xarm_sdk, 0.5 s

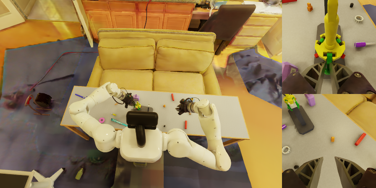R 334 -285 396, 35 43 -83, 78 -63 0, 21. L 390 85 289, -12 -64 -76, -98 18 0, 7. Camera -164 -8 1500, 49 3 -87, 6 -100 0
right.set_servo_cartesian([334.4, -285.2, 396.5, 179.9, -33.8, 51.1])
right.set_gripper_position(206)
left.set_servo_cartesian([389.6, 84.6, 289.4, 179.8, -40.3, -100.2])
left.set_gripper_position(74)

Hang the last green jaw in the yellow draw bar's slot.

right.set_servo_cartesian([334.3, -285.0, 396.7, 179.9, -33.9, 51.1])
right.set_gripper_position(220)
left.set_servo_cartesian([389.8, 83.4, 290.3, 180.4, -41.3, -101.1])
left.set_gripper_position(0)
